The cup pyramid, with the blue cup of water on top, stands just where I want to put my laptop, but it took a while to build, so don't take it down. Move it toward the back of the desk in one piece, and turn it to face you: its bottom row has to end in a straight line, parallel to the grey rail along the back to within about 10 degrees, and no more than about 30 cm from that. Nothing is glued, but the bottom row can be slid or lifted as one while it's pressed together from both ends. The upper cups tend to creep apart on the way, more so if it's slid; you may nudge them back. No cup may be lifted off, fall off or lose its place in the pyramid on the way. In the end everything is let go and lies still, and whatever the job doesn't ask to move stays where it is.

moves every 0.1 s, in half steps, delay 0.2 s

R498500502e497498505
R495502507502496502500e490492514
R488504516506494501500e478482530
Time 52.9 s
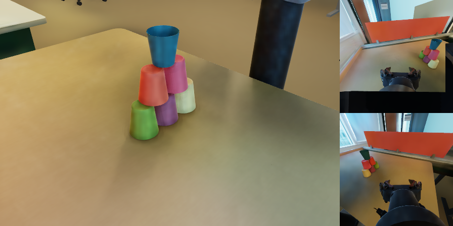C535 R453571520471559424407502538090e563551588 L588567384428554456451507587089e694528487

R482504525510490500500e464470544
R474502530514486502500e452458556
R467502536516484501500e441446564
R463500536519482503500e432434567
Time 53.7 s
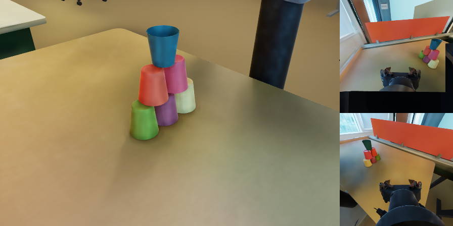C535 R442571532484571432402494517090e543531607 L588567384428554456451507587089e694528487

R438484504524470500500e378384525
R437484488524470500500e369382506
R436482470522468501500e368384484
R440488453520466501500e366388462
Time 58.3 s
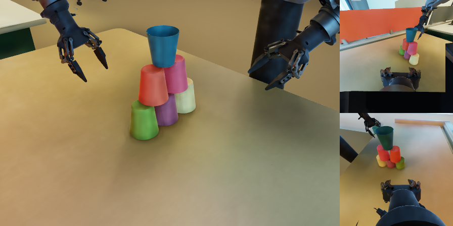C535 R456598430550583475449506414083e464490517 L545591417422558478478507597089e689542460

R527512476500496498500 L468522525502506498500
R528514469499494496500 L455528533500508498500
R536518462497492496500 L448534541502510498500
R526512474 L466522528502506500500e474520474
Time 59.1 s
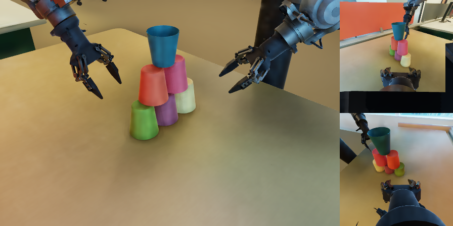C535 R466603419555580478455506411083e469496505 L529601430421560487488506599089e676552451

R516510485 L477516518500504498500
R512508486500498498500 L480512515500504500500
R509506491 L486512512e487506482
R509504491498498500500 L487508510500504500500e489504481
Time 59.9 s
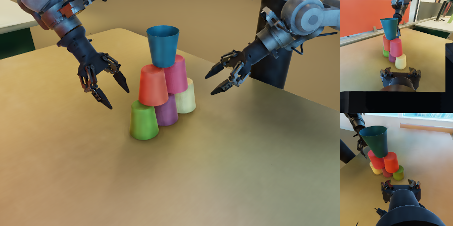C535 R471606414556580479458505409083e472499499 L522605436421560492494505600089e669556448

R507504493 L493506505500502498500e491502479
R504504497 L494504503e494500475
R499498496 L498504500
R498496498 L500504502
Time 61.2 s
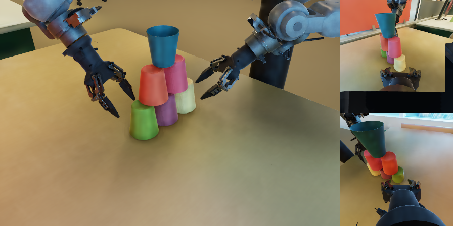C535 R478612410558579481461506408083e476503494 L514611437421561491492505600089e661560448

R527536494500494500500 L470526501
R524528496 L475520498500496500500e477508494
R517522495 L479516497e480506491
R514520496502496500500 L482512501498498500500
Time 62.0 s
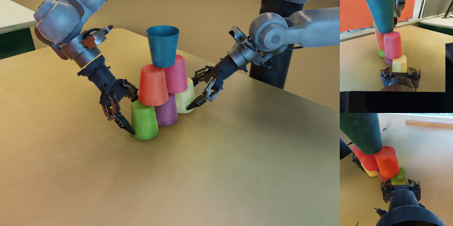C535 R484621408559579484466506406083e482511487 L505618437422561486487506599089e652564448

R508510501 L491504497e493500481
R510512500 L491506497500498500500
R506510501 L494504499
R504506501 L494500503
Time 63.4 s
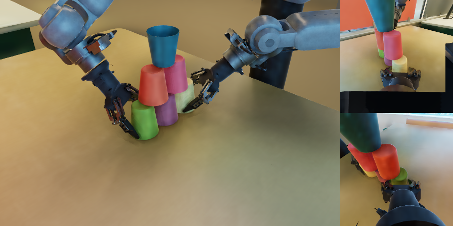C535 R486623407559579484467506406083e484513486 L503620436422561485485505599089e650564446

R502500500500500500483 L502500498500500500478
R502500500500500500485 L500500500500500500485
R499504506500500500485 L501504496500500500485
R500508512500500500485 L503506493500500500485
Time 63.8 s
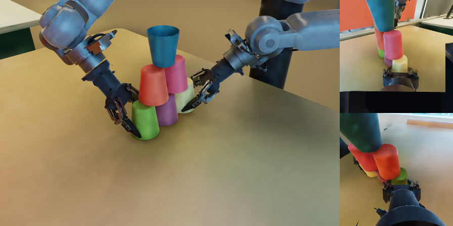C535 R486623408559579485468506406073e484513487 L503620436422561485485505599073e650564445

R502510516 L502504488e500494474
R505510519 L501502484e499494470
R507512521 L501502482
R507512521 L501502484
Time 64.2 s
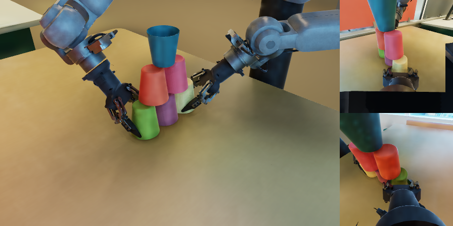C535 R486623407559579483467504406073e482512488 L503620436422560486486504599073e650564443

R507512521 L499500482
R510512523 L497496478
R512512522 L496494476e493494471
R512512522506496499490 L496494476e495494468
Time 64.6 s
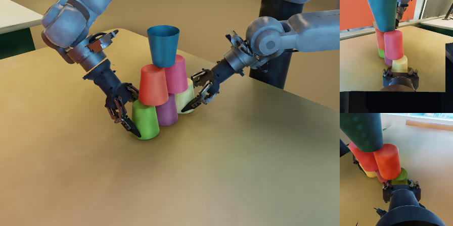C535 R486623407558579482466503406073e481511489 L503620436422561487487504599073e650563441

R512514522506496499490 L496494476
R512514522506496499490e497506509 L496494476
R512512522506496499490 L496494476
R514512522 L496494476
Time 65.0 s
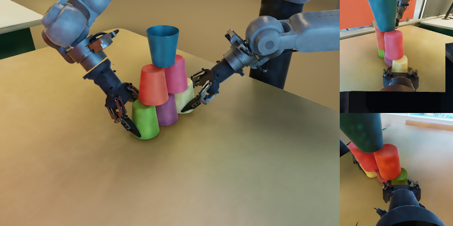C535 R486623407558579482466503406073e480511490 L503620436422562488487503599073e650563438

R512512522 L496494476
R514512522 L496494476
R514512522504496499490 L496494476
R514512522504496499490 L496494476
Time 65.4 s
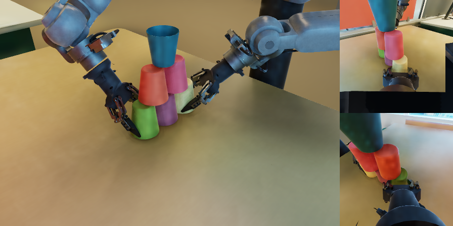C535 R486623408558579482465503406073e480511490 L503620436422562488487503599073e650563438

R514512522506496497490 L496494476
R514514522506496497490 L496494476
R513514520506496497490 L496494476
R515512520506496499490 L496494476
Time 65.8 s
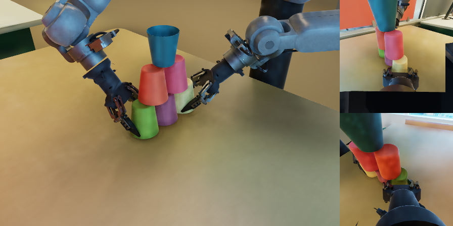C535 R486623408558579481465503406073e480510491 L503620436422562488487503599073e650563438

R515512520504496499490 L496494476
R515512520504494497490 L496494476
R515512520504494497490 L496494476
R517514518506496499490 L496494476
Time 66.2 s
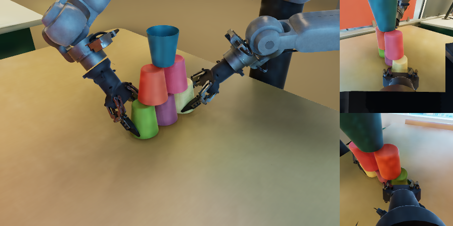C535 R486623408558579481465503406073e480510491 L503620436422562488487503599073e650563438

R517514518506496499490 L496494476
R517512518504496497490 L496494476
R517512518504496497490 L496494476
R512508512504498497490 L495492479494500501490
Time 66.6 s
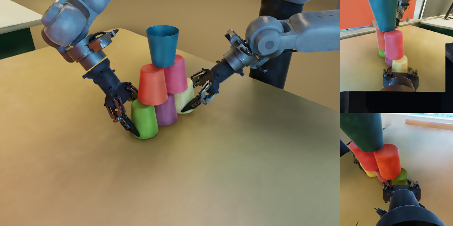C535 R486623408558579481465503406073e480511491 L503620436422562488487503599073e650563438

R507504507504500497490 L491488479494502501490
R503504506504504499490 L488488476496506501490
R499504506504508499490 L488490474496508503490e492486451
R493504507504510497490 L487490468496510503490e490480439
R487504508502512498490 L485490466496514503490
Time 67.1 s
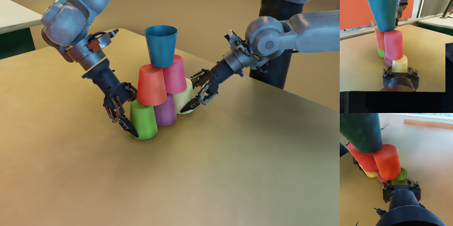C535 R485623407557580480461504408073e479510492 L503620435422562492492503600073e649561433

R487504506502514498490 L482490464496514503490
R487504510502516498490 L483490466496514503490
R487502510502516498490 L483490466496514503490
R487502510502514498490 L483490466494514503490e483474446
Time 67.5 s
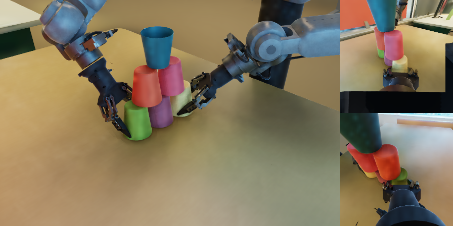C535 R481623406555579473451504413073e477509495 L501620432422562501504503600073e647557423

R489502508502514498490 L482490464495514505490e481472444
R491502507502514498490 L482490464496514503490
R491502507502514498490 L481490467496514503490
R491502507502514498490 L481488467496514503490
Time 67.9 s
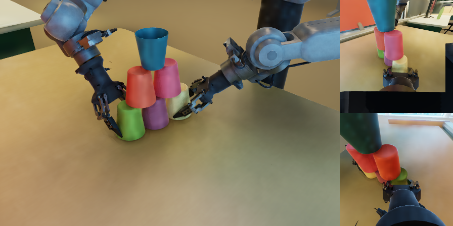C535 R476623406551579467440504420073e474508500 L500620429422562510516504599073e644553414

R493502507502514498490 L481490467496514503490
R493502507502512498490 L481490469497514505490
R501502508502506498490 L484490474497508505490
R505502507502506498490 L486490476496506503490
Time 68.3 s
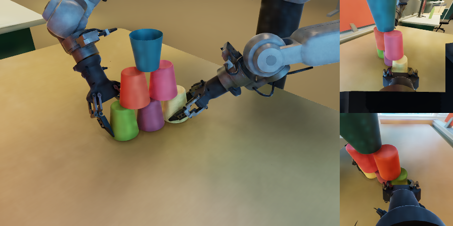C535 R472623406547580461432504427073e472507503 L498620426424562519527504596073e640550408

R505500505502506498490 L484488478498508502490e482482475
R505500505502506498490 L484488476498506502490e482482475
R507500505502506498490 L484490478496506503490
R507500505501504496490 L485490482497506505490
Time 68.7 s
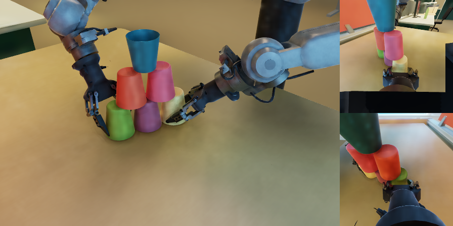C535 R470623406544580459427504431073e471506506 L497620424425562523532504595073e637548404

R507500505499506496490 L483488480497506505490
R511502504 L485488484
R515502506 L488488488
R519502503 L489488492
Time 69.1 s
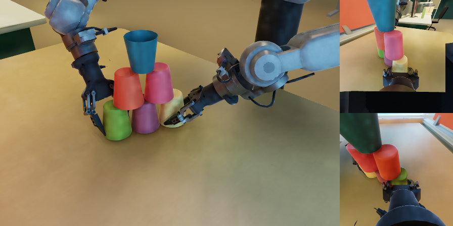C535 R468623406541580456424504435073e470505507 L496620422426562526536504593073e635546402

R519502503 L489488492
R519500503 L489488492
R519500503 L489488492
R519502503 L489488494
R518500501 L489488494
R517502503 L486488490498502502490
R517504505501500496490 L484486486498504502490
R513504504501504496490 L481486483499506504490
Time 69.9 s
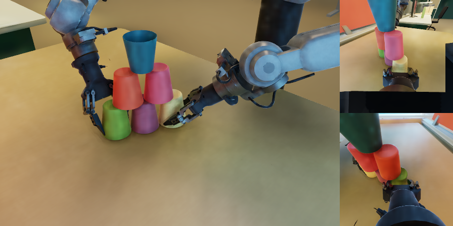C535 R468623406541580456424504435073e470505508 L496620422426562527537504593073e634546402

R509504503501508496490 L479486481499508504490
R507502503501510496490 L476486477499512504490
R505502503502512498490 L474486476499514504490
R503502504502512498490 L474488474497514505490
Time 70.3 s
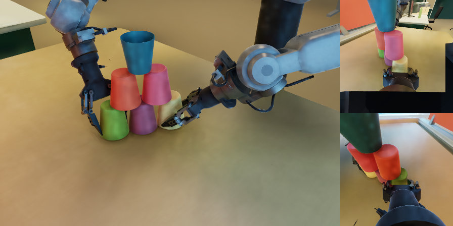C535 R466623406539580454420504440073e469505510 L495620421428562531542504591073e632545400

R505502503499512496490 L474486474497514505490
R505502503499512496490 L472486474499514504490
R505502503501512496490 L472486474499514504490
R507502503501512496490 L472488476498514502490
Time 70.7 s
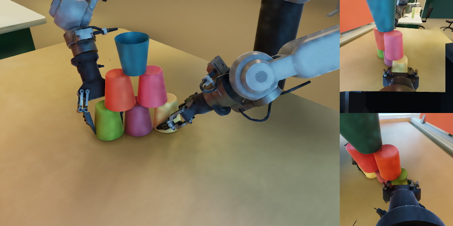C535 R462623405533580449413504450073e468504513 L492619417432562540554504584073e624542397

R509500503499512496490 L472488476498514502490
R509500503499512496490 L472486476499512504490
R510500500501512494490 L472486476499512504490
R510502498501512494490 L472486476499514504490
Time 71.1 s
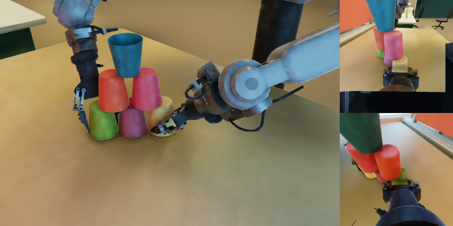C535 R458623405526580446408503460073e467504516 L490619414437562547562504578073e615539396

R510500498499512496490 L470486476499514504490
R512500498499512496490 L470488476498514502490
R514500498499512494490 L468488479498514502490
R514500496499512494490 L468488479501514504490
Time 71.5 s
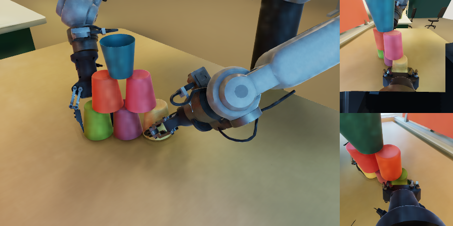C535 R455623405521580444405504469073e466504519 L488619410442562553570504571073e606537396

R515500496499512494490 L468488479501514504490
R519498495499508496490 L471490482498510502490
R524498496499504494490 L473488486498506502490
R522500497499500494490 L484492490
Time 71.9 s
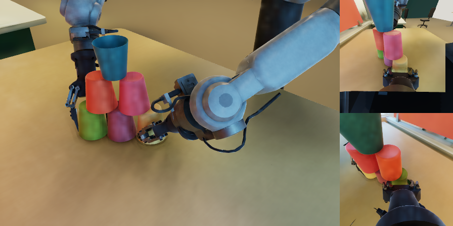C535 R451623405514580442402503481073e466504521 L484619407449562560578504563073e593533398

R516500498 L491496493
R514500498 L496496499
R508500497 L496496501
R504500497 L498498500
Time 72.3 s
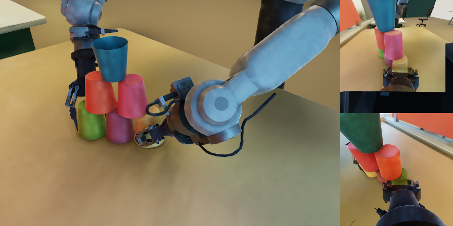C535 R452623406514580442402505482073e466504522 L484620405449562560579505562073e589532399

R500498498 L500500500
R496498499 L502502500
R494500499 L504504499
R496500501 L504504499
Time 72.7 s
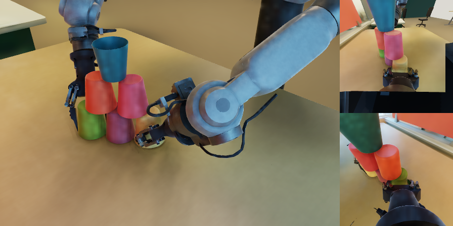C535 R451623406516580442402506481073e466505521 L484620405449561560579506562073e589532399

hold
hold
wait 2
R500498498500500500514 L500500500500500500514
R499498496500500500507 L500500500500500500514
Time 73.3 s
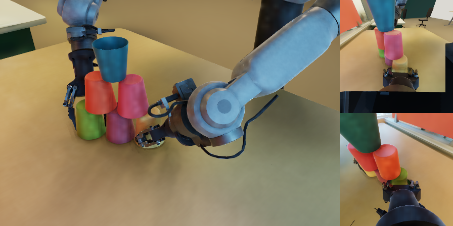C535 R451623406516580442402506481073e466505521 L484620405448561560578506562073e589532399

L500500500500500500511
hold
R498492502 L503490493500494500500
R497488509 L510482486502488500500
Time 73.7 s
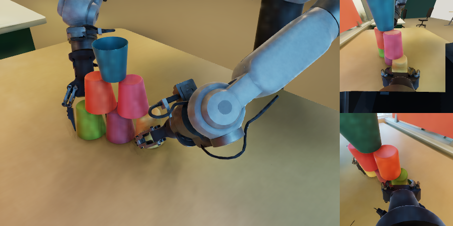C535 R451623405516580442402506481080e466504521 L484620405448561560578506562086e592533398

R494478515 L512476488503478504500
R489474522 L509476494503470506500
R487474522496500499500 L515478506505468505500
R487478522492498499500 L512476512505468507500
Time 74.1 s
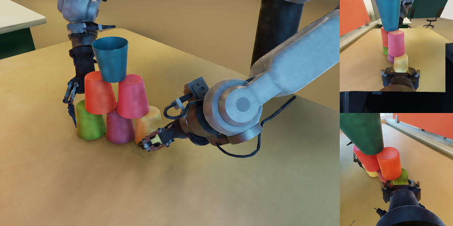C535 R451619407517579442402506481080e465503524 L487618399438561550566505575086e604535395

R487484522490498500500 L512476514503470508500
R491486520489498498500 L512478514503470506500
R493490519491496497500 L511480517503468506500
R493494519491496497500 L511482519503468506500
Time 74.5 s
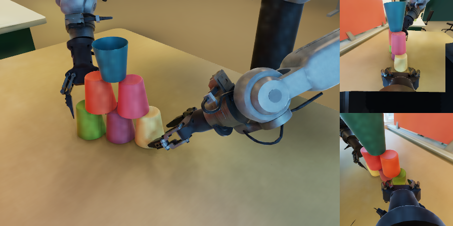C535 R450615410519575436403506478080e464501530 L490615397425558533544506589086e623539395

R489496518489498498500 L512484522503468508500
R487498518491498497500 L510484523503468508500
R489500518491498497500 L510488525503468506500
R488500514489498498500 L506486523503468506500e541538552
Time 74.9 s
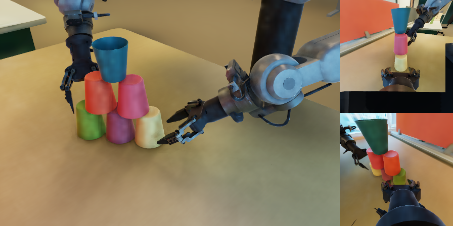C535 R450613413523569432404507474080e464502533 L493613398417555513520506598086e636544401

R488504516491498497500 L506488525503468506500e534540559
R488504516491498497500 L504488524501466508500
R490502512489498498500 L500490526501466506500
R490506512491498497500 L500492526503466506500
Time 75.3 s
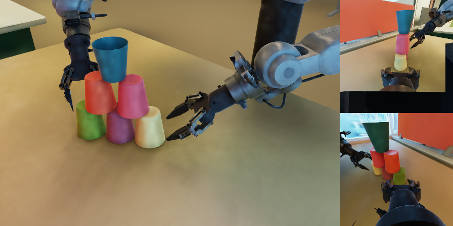C535 R449612414526563427405506471080e465505535 L494612399415551491493507600086e644552412

R490508512491496497500 L496490527503468508500
R493506507489496498500 L498494525501466506500
R495508505491498495500 L494494523499466506500
R497510505491498495500 L492496526501468506500
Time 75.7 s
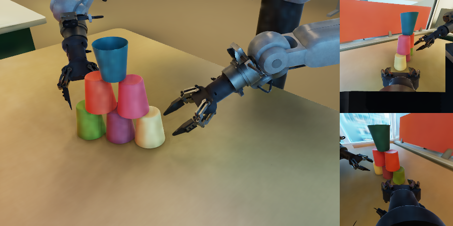C535 R448613416530557423406506467080e466508535 L495612402419548468467507594086e644559426

R496508503491496497500 L493496519501466504500
R498510502491496497500 L493496517499468504500
R496506501493498497500 L492500513501480504500
R498508500 L495506509500484502500e478506518
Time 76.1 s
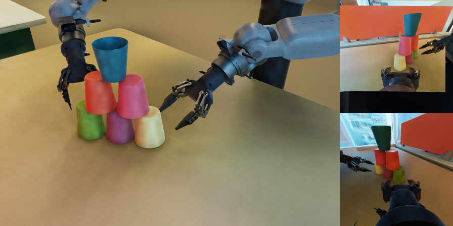C535 R447613417534550420407506464080e467513533 L494611405427545448445506583086e640565439

R498504498496500499500 L497502505498480502500e474506516
R500502498491498497500 L488498514500482502500
R498506502 L489498510500488502500
R498508500498498498500 L493500507498486502500
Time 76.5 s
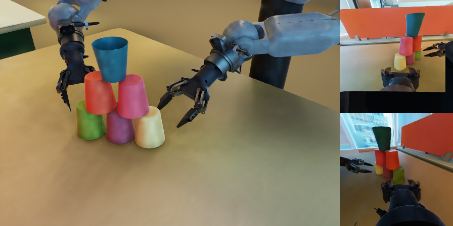C535 R447614417536547419407506463080e469516531 L493612406434544439434506575086e634567446

R500504498496498499500 L495502507498484500500
R498504498 L494502511500492502500e479500497
L497502505e493498481
L497498496
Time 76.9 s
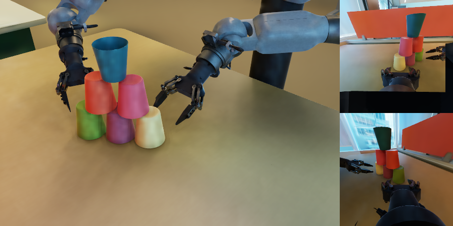C535 R447615417537545419408506462080e470519530 L493612408440543433427505569086e630568450

L496496501
L496496501
L496496499
L498496498
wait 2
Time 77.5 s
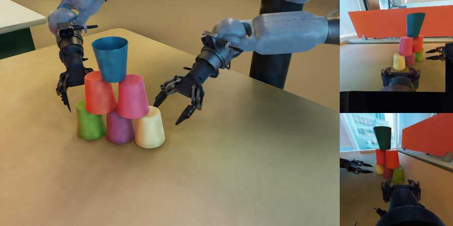C535 R447615417537545418408506462080e470519529 L493612407439543433428505569086e629568448

hold
R509510478500502500506 L483508482
R516518461500502500506 L473516468
R524518460 L474518466
R517516467 L481518473e474494466
R510514474 L482516478e478492461
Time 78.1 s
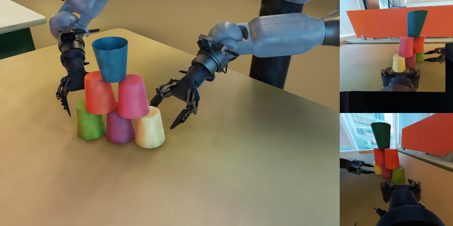C535 R449617412536545418408506462085e472521526 L488614403439542433428505569086e626568445

R508512476 L485512480
R507510481 L488514486
R508508485500502500500 L491512491
R504506489 L493508493e490494475
